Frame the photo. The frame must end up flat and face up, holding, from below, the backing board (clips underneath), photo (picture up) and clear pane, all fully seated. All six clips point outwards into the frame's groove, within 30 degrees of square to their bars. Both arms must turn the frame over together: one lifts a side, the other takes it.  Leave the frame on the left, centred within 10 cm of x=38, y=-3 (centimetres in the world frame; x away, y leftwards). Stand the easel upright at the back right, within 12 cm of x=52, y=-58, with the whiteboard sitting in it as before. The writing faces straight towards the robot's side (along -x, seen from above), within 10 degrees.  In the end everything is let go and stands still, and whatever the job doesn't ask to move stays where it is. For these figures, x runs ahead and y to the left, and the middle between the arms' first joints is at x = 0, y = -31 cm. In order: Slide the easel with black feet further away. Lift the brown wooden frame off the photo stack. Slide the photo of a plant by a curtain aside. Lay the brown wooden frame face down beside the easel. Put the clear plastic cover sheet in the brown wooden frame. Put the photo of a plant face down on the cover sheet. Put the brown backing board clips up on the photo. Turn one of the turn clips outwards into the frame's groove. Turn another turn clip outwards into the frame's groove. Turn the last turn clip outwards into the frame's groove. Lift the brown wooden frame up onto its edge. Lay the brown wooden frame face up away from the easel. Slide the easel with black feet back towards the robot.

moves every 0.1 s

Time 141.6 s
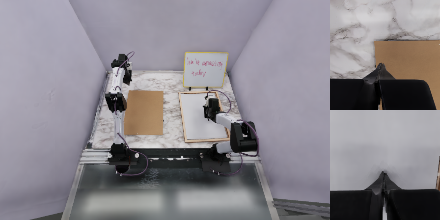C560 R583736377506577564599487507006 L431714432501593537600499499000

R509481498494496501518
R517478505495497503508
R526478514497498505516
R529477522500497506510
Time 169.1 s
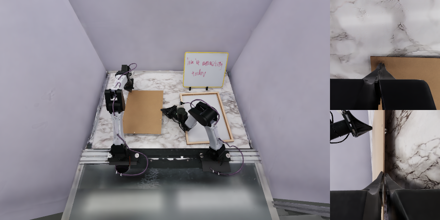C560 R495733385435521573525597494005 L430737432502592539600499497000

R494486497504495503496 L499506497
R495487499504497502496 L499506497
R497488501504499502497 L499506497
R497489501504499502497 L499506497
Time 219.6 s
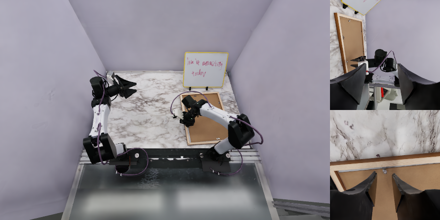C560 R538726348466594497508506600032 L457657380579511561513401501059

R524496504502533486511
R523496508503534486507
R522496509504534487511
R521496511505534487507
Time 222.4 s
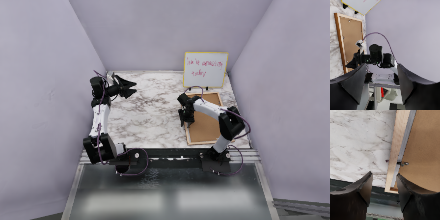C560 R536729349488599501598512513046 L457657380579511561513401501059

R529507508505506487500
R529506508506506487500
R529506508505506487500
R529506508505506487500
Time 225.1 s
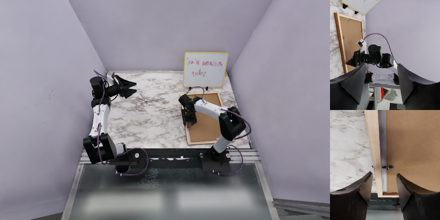C560 R543732351499600507600500507046 L457657380579511561513401501059

R495516498
R495517498
R495518497498499501500
R496516497
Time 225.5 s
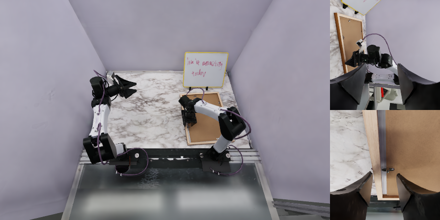C560 R543734351499600508600500507046 L457657380579511561513401501059

R495514497
R495512498498499500494
R495511497498499500494
R495511497498499500490
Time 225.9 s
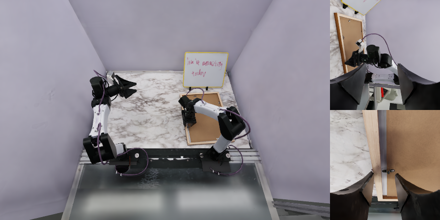C560 R542734351499600508600501507040 L457657380579511561513401501059

R495510497498499500494
R495509497498500500491
R496506498498500500494
R497502499499501500491
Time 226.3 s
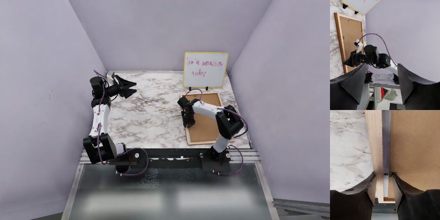C560 R542737350500600506600500508031 L457657380579511561513401501059

R497501500500501501494
R497500500500500501495
R498500500
hold
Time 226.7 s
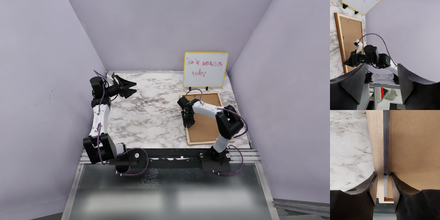C560 R541737350499600506600500508027 L457657380579511561513401501059

hold
hold
hold
hold
R498500500
hold
R498500500
hold
R498500500
R498500500
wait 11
R499500501500501500494
R499500501500501500494
R499500501500500500495
hold
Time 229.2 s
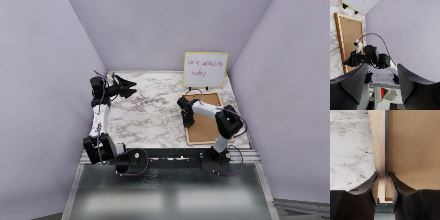C560 R541737350500600506600500507024 L457657380579511561513401501059

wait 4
R500499500500500500504
hold
R501499500500500500509
R503498499500500499506
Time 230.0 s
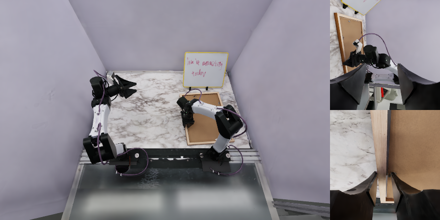C560 R540737350498600505600501507030 L457657380579511561513401501059

R504495499
R505493499
R509489494498499496500
R513486490496499495500
R510468498498497496500
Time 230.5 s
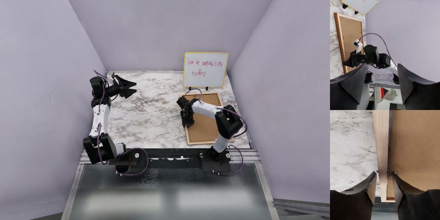C560 R540736350498600504600502507032 L457657380579511561513401501059

R507452508501495498500
R509455524501494499500
R515467534501494498500
R522482531498494495500
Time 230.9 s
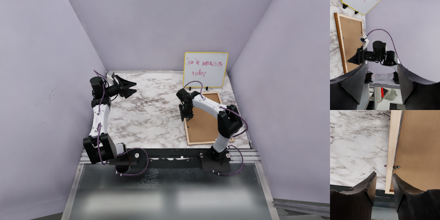C560 R536725359493599508599506510032 L457657380579511561513401501059

R527494531495494493481
R526496532495493493481
R523493530496493494486
R523490534497493495494
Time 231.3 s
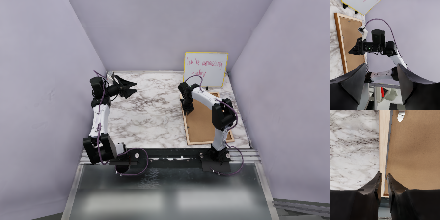C560 R539726371495600504599504513013 L457657380579511561513401501059

R523490535497493495495
R523490531497493495500
R522492532498494495493
R520492530499495496493
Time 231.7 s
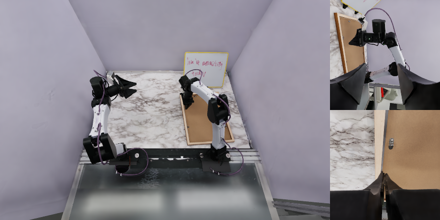C560 R540726384495600504599504516001 L457657380579511561513401501059

R518491530500495497500
R518491525501496497500
R519497516499496496500
R519501508498497495500
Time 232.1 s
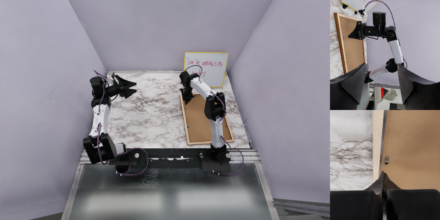C560 R540726393494600507598505518000 L457657380579511561513401501059

R519505504497497495500
R519505502498498495500
R519501503499498496500
R518499505500499496500
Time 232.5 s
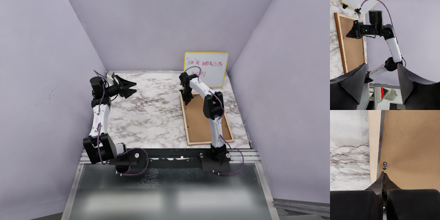C560 R541730394496600504598504518000 L457657380579511561513401501059

R518498504500499496500
R517500503499499496500
R517500502500498496500
R516498502500498497500
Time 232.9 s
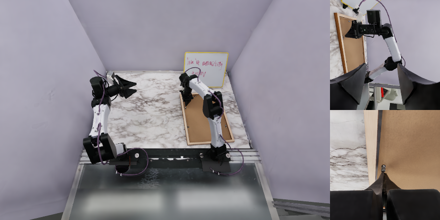C560 R542732394496600502598503518000 L457657380579511561513401501059

R516495502501498497500
R516495502501499497500
R516495501500499497500
R516495500500499497500
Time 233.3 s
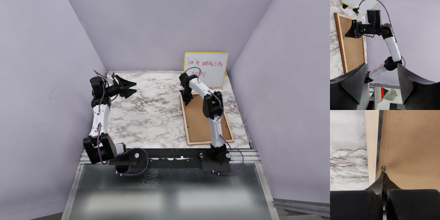C560 R542732394496600503598504519000 L457657380579511561513401501059

R516495500500499497500
R515495499500499497500
R511495498500499497500
R507495496500499497500
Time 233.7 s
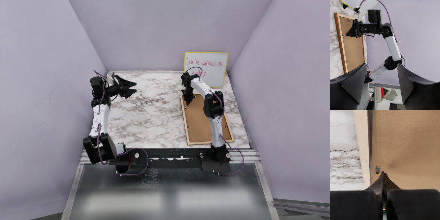C560 R545733395497600503598503519000 L457657380579511561513401501059

R504495496
R502495497
R501494498
R499493499
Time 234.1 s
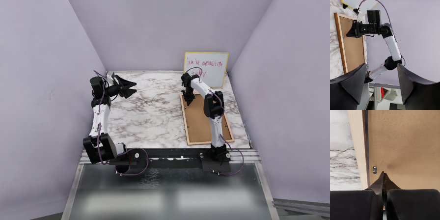C560 R546733395499600502598501520000 L457657380579511561513401501059

R499493500
R498494501
R499497501
hold
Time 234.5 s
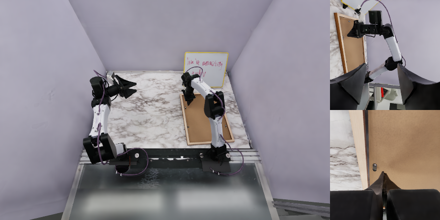C560 R546731395499600503598501520000 L457657380579511561513401501059

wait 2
R498504499500505501500
R496508497501509501500
R496512496501509501500
R496513498501508501500
R495511504503506502500
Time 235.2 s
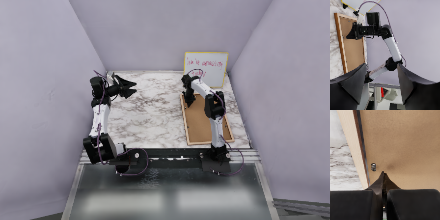C560 R547734391500600500599500514000 L457657380579511561513401501059

R495510505503504502500
R496511504502503501500
R497510503
R497510503
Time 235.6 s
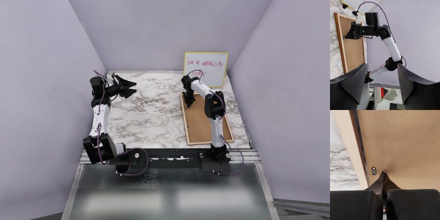C560 R546736391499600501599501512000 L457657380579511561513401501059

R497509503
R497506504
R496504505
R497504504
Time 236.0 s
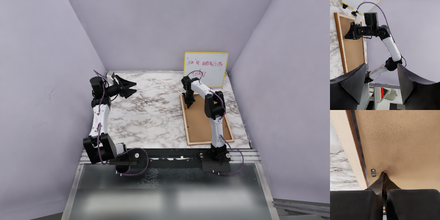C560 R547737391499600501599500512000 L457657380579511561513401501059

R497503504
R497503504
R497503504
R497503504
R497503504
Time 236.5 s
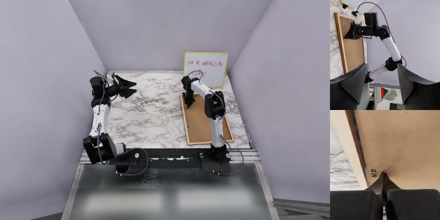C560 R546737391499600501599501511000 L457657380579511561513401501059

R497503503
R498503503
R498503503
R498503502
R498503502
R498503502
R498503502
R498503502
R498503502
R499503502
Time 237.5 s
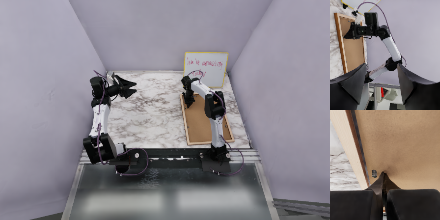C560 R546737392499600502599501510000 L457657380579511561513401501059

R499503502
R499502501
R499502501
R499502501
R499502501
R499502501
R499502501
R499502501
R499502501
R499500500500502500500
R498498500500504500500
R495498500500509500500
R493498499500514500500
R493498499500519501500
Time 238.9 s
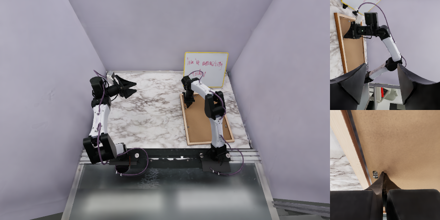C560 R546737392500600503600500503000 L457657380579511561513401501059

R494498498499522501500
R495498496499524501500
R497498495498526501500
R499498493498527501500
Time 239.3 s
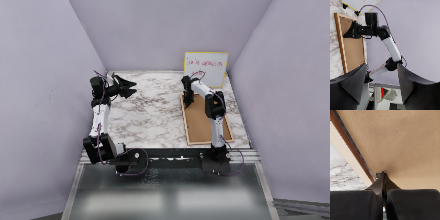C560 R545737393501600505598500483000 L457657380579511561513401501059

R499499492497528502500
R500499492497528502500
R500499491496528502500
R500499491496528502500
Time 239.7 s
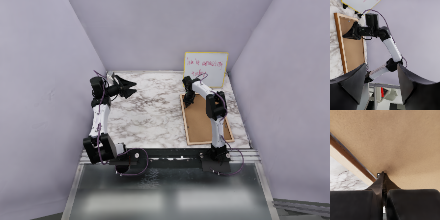C560 R545737393502600506592500460000 L457657380579511561513401501059

R499499491496528502500
R499499491496528502500
R499499491496528502500
R499499491497528502500
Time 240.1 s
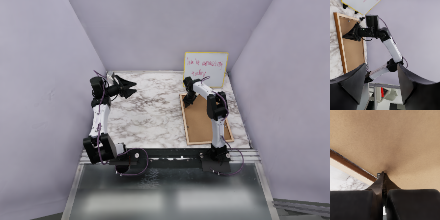C560 R545737392503600505580501440000 L457657380579511561513401501059

R500499491497529502500
R500499492496529502500
R500499492496529502500
R500499492496528502500
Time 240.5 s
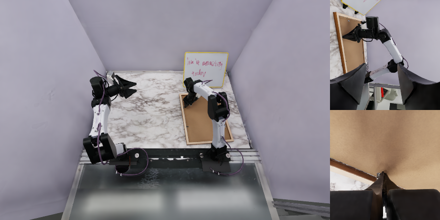C560 R544737392503600505563502422000 L457657380579511561513401501059

R501499491496529502500
R501499492496528502500
R501499492496528502500
R500499492496528502500
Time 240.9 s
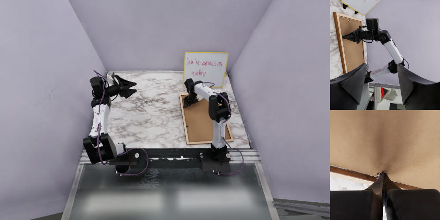C560 R544737391503600505542503409000 L457657380579511561513401501059

R500499492496529502500
R500499491496526501500
R500499491496523501500
R501499491496516501500
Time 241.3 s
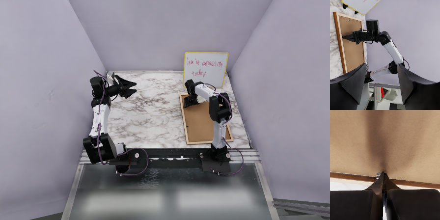C560 R543737391502600503521503402000 L457657380579511561513401501059

R501499492496511500500
R501499492496506500500
R501499492496504499500
R502498492496503499500
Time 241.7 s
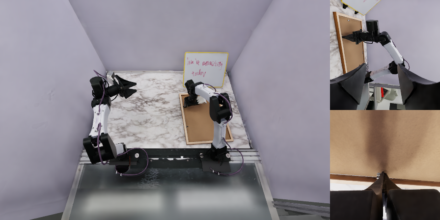C560 R543737391502600503516503401000 L457657380579511561513401501059

R502499492496502499500
R502499492496501499500
R502499492496501499500
R502499492497500499500
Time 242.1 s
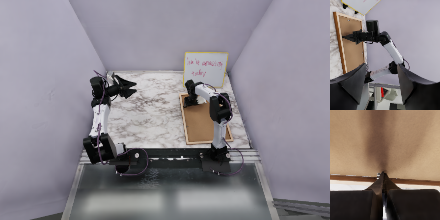C560 R543737391502600503513503401000 L457657380579511561513401501059

R502499493497500499500
R501499494
R501499494
R501499494
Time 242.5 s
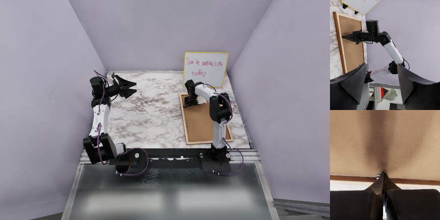C560 R543737391502600503513503401000 L457657380579511561513401501059

R502499494
R501499494
R501499495
R501499495
R501499495
R501499495
R501499495
R501499497
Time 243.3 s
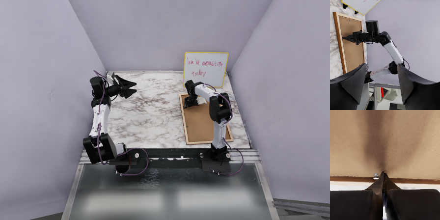C560 R543737389503600500513500401000 L457657380579511561513401501059

hold
R501499503
R500499506
R500499507503500501500
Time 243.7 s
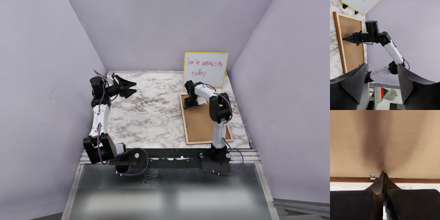C560 R543737388503600498514498401000 L457657380579511561513401501059

R500499507503500501500
R501497502
R502494498502500501500
R504490494500500500500
R505486491498499499500
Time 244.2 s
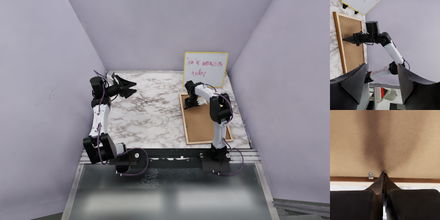C560 R544737387503600498514498401000 L457657380579511561513401501059

R506470498500495499514
R507454505504492500507
R519455514506488500508
R533463517507486499500
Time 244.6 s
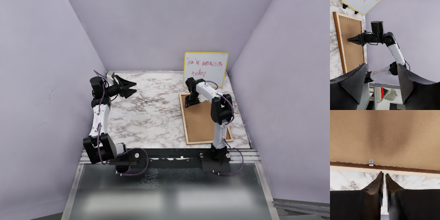C560 R545728387502600500523500403007 L457657380579511561513401501059

R539478513505487497500
R547491512503487495500
R548494513504485494500
R542493513504485495500
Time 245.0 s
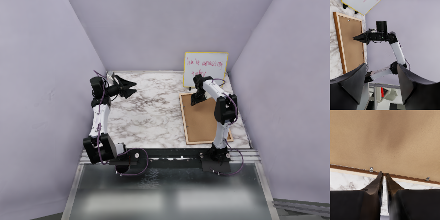C560 R557725389504600501535500406007 L457657380579511561513401501059

R545493515505485495507
R547493517506484495507
R543493518507485495505
R546492520508485494500
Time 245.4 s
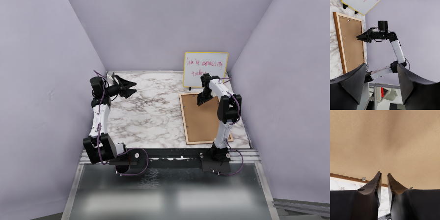C560 R569725390506600501547498412013 L457657380579511561513401501059

R547492522508484494500
R543492523508485495500
R547492525509485494500
R549494525508484494500
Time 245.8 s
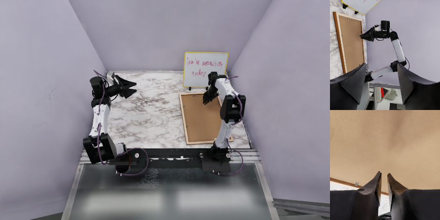C560 R580724393507600505559500419013 L457657380579511561513401501059

R544497522507485494500
R547498523507485494500
R549501524506484494500
R545503523506486494500
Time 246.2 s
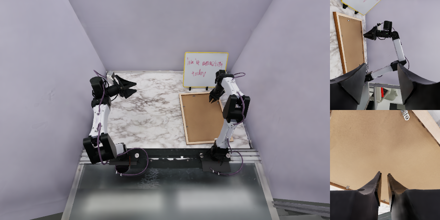C560 R592722395509599510570501429013 L457657380579511561513401501059

R547504526507488494500
R544505526507490494500
R541504528508491494500
R535504527508493495500
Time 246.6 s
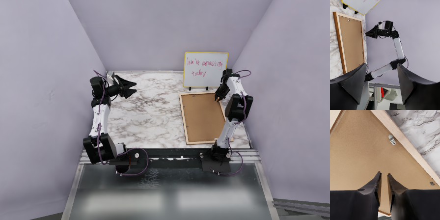C560 R603722399510598514577501436013 L457657380579511561513401501059

R527511521506495496500
R520515517504497497500
R516519515503499498500
R515520513503500498500
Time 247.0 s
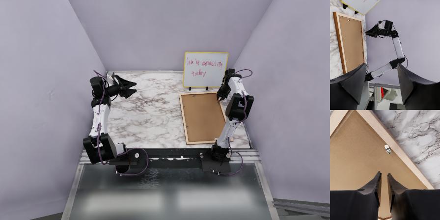C560 R607723401511598517580501439013 L457657380579511561513401501059

R514520511
R514520509502501499500
R512519507
R511520507
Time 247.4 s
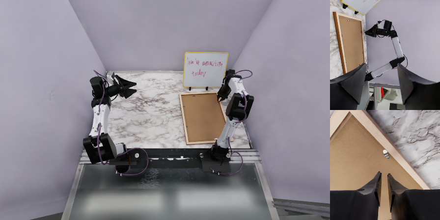C560 R608725401512598517580501440013 L457657380579511561513401501059

R509521506500501499500
R508520505
R508517506
R508515506
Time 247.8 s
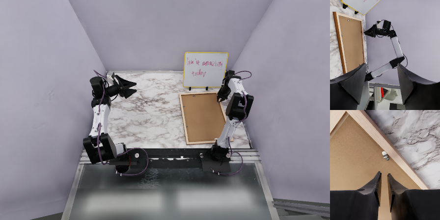C560 R608727401512598517580500441013 L457657380579511561513401501059

R508513507
R508513507
R508513506
R508512505
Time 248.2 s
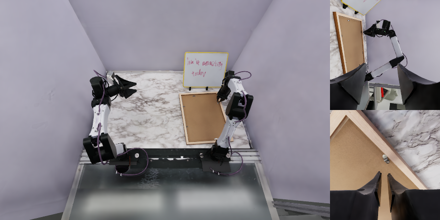C560 R609729402512598517580501440013 L457657380579511561513401501059

R506508503
R504502502
R502499502
hold
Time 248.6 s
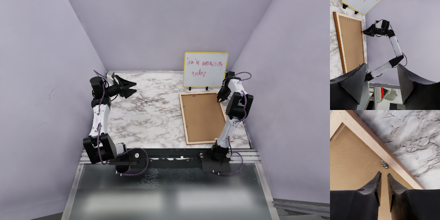C560 R610731403512598517580501440013 L457657380579511561513401501059

hold
hold
R499483499500494500500
R498467499500488500500
R497467500500481500500
